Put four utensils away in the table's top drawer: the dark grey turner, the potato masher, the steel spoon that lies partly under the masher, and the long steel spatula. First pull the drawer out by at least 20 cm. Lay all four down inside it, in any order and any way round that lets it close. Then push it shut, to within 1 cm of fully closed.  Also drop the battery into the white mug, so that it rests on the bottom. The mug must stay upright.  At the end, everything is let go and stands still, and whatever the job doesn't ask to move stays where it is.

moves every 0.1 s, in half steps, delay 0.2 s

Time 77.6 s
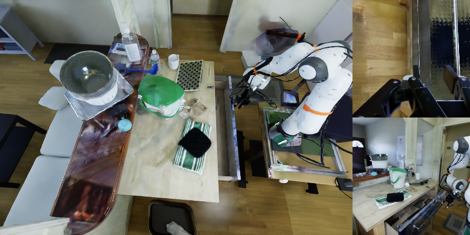C564 R617791417457581462410457509040e659635385

R364528528516504516500
R364530528517504514500
R378530526515504513500
R394530525513504509500
R416530521511502505500
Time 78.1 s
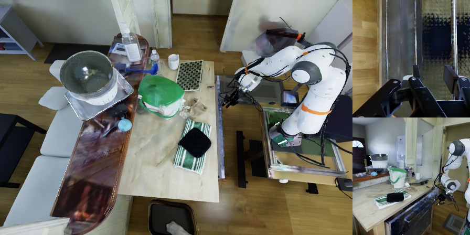C564 R595791420444577468418444509040e652639386

R433532518509502501500
R448532514507502497500
R456532513505500496500
R463532510505500493500
R467532511505500493500
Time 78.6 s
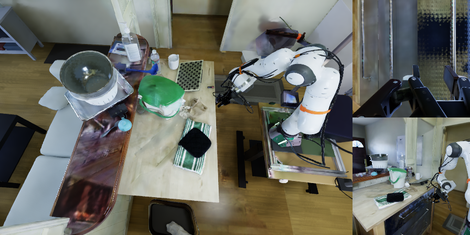C564 R581791422438573472423437507040e647642387

R477532508503502492500
R484532508503502492500
R485530507503502492500
R485528507503502492500
R485528507503502492500
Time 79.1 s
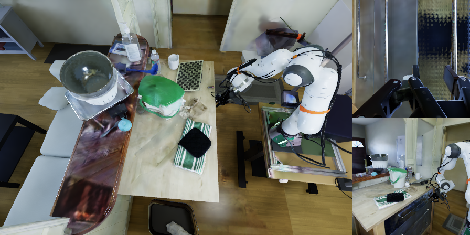C564 R578791422437573472423436507040e647642387

R485528507503502492500
R485528507503502492500
R485528507503502492500
R485528507503502492500
R485528507503502492500
R485528507503502492500
R485528507503502492500
R485528507503502492500
R514518505503502492500
R540506502503502492500
R563482505507498493500
R583458505510494493500
R579418510519484494500
R566386515528476495500
R551356522536468494500
R541338525541466495500
R533338526543462494500
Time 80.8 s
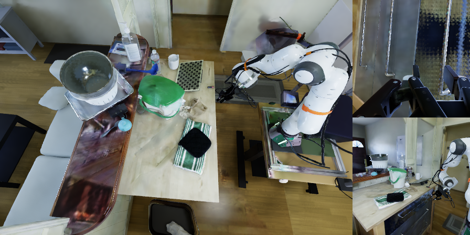C564 R586777428439575474424436490040e659635382

R527344524546460494500
R515376520547456492500
R502404521550452492500
R487444518550448489500
R472472522551446490500
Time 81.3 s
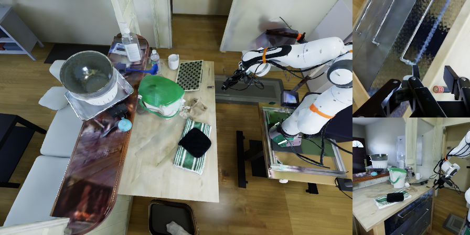C564 R587748433445581478432442455040e678626371

R458490524553442488500
R450498528553438488500
R448500532551436487500
R444500537551436487500
R443502538548436488500
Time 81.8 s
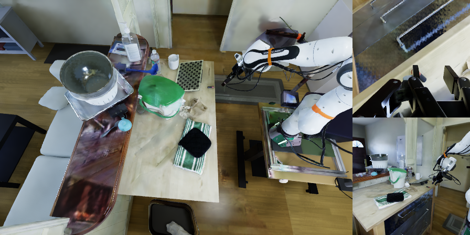C564 R583738435454587485454462420040e683625368

R441502539546434486500
R442504537542438486500
R444504534538440485500
R453508528529452486500
R461510524524460487500
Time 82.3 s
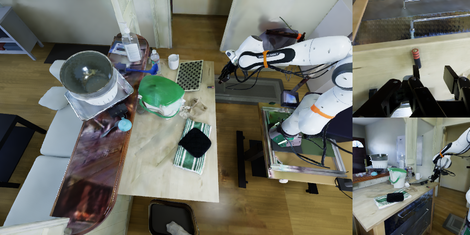C564 R575734440464593493492490401040e678626369

R471514516514474490500
R479516512509484491500
R484516508505490493500
R488516506505494493500
R488516506505496493500
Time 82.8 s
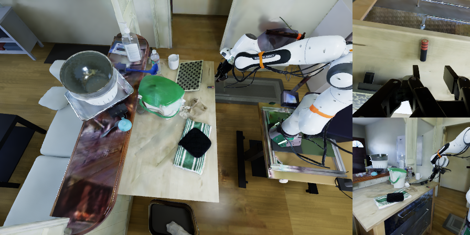C564 R572733442467594496507498400040e674626371

R489516505505496493500
R488516503503498495500
R490512503
R493506503
R498500503
